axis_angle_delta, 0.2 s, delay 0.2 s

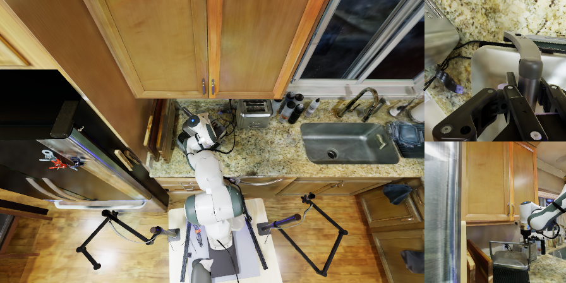R 520 -41 310, 26 -34 -90, -56 71 -43, 21. Camera -121 54 1436, 46 -6 -89, -14 -99 0

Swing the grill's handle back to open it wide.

position: 5.6 -6.9 2.6; rotation: -0.68 -0.73 -0.06 10.0; gripper: 0.0
